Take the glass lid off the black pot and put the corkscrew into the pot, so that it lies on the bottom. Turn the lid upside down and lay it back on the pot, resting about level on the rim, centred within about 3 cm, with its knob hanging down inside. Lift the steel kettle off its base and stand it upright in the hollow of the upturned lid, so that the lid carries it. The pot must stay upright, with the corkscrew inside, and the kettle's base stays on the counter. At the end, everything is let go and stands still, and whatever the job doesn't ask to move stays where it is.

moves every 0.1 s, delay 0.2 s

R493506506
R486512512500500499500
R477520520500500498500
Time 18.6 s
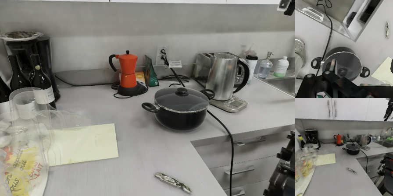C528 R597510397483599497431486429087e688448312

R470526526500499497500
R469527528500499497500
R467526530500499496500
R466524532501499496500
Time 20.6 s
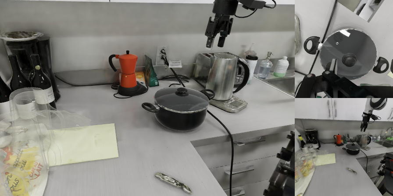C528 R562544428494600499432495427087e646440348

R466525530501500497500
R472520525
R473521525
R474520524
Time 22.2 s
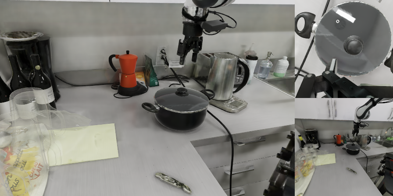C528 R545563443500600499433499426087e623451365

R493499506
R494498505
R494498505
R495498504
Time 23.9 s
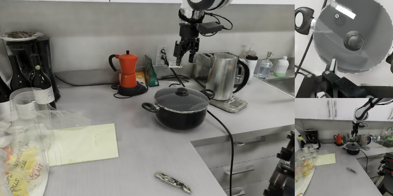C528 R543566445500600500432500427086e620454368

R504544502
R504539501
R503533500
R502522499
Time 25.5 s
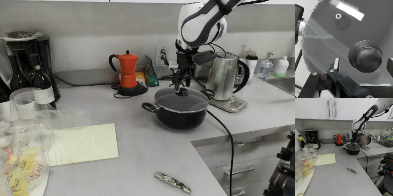C528 R543593447502600500431501427078e612464375

R501501497
R502501497500499501460
R502500497500498501460
R502499497500498501460
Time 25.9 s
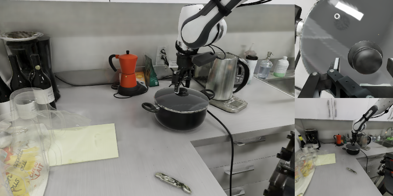C528 R543593447501600500431500428076e612464375

R502498498500499500460
R502497498500499500460
R505498501500500499460
R504499502500500499460
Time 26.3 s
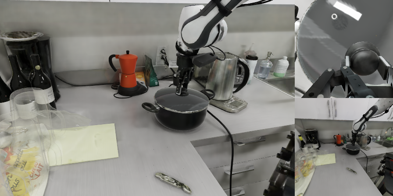C528 R543594446499600500432499427047e612464375

R504499502500500499460
R504499502
R504499502
R504499502
R504499501
R503499501
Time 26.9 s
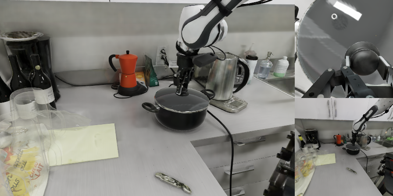C528 R543594446500600500432499427047e612464375

R502499500
hold
hold
hold
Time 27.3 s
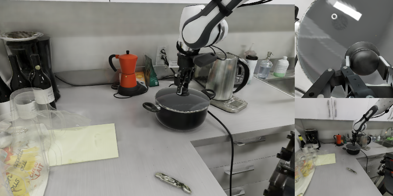C528 R544594446500600500432500427047e613463375

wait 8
R499491500
R498483500
R498471500
R497460501
R485450492501500502490
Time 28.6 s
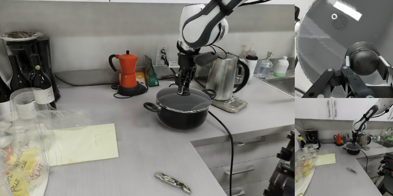C528 R545592446502600499433500426047e614462374

R472444483501498502490
R461453474501497502490
R454465469501497502490
R451477468501497502490
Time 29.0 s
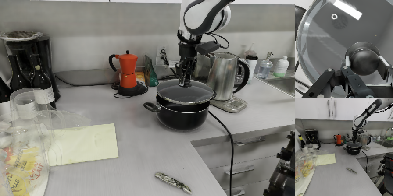C528 R542579443502600499435501424047e616458370

R460487478501498502490
R460489480501499502490
R459487481501499503490
R454484478501498503490
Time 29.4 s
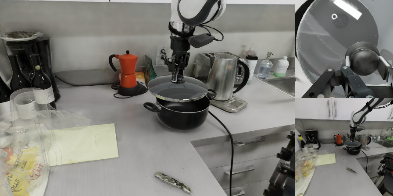C528 R533574433503600499439501420047e615456365

R459486482
R457485480500499502490
R455485479500498502490
R451484476500498502490
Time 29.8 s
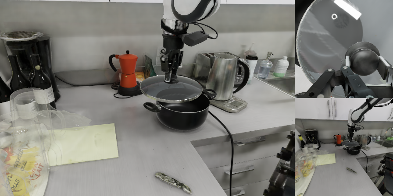C528 R525570426502600500443501418047e614456363

R456488482
R454490480500499503490
R452491479500498503490
R448491476500498502490
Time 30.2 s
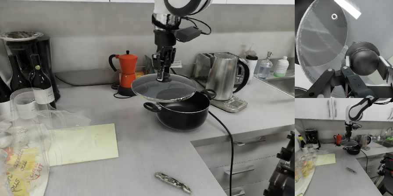C528 R517566418502600500446501416047e612457361

R454493481
R452495479500498502490
R450497478500498503490
R447498474500497503490
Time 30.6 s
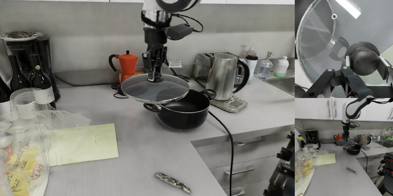C528 R509564411503600500450501413047e608459360

R453499479
R453506478500499502490
R453513478500499502490
R450520476499498503490
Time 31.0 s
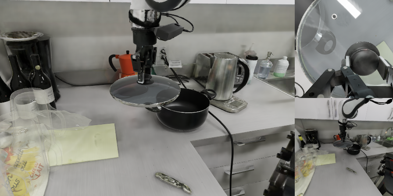C528 R500563404502600500454502411047e604462359

R456518480499499503490
R456523481499499503490
R457526482499500503490
R455531480499499503490
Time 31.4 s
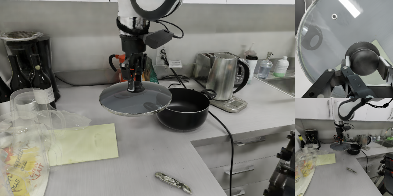C528 R493569397503600500458502409047e598467358

R459526484499500503490
R460530485500500504490
R461534486500501504490
R463533487500501505490
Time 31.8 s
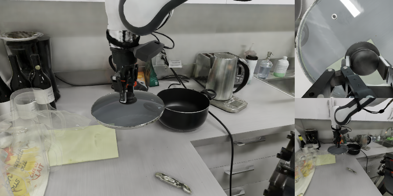C528 R487577392504600500461502408047e593474358

R466538489499501505490
R468542491499502505490
R472543494499502505490
R475544496499503505490
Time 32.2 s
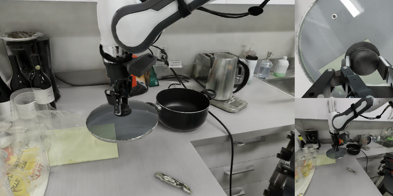C528 R483588389505600501463502407047e589481358

R477543497499503505490
R478541497499503505490
R478540497500503505490
R478536497500503505490
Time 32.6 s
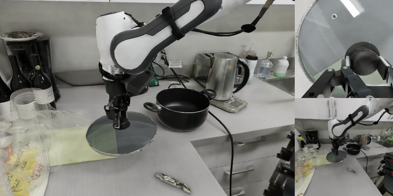C528 R482600389505600500463502407047e585488358

R479529497500503505490
R479525497499503505490
R479521497499503506490
R479518498499503506490
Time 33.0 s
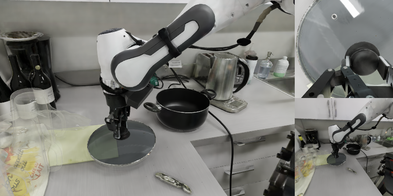C528 R482610389505600501463502407047e583493359

R480516497499503505490
R481514497499503505490
R481512497499503505490
R481511497499503505490
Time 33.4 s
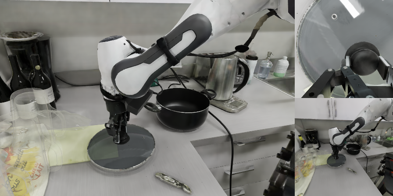C528 R481614389505600501463502407047e582496359

R482512497499503505490
R482513497499503505490
R482511497499503505490
R482508497500503505490
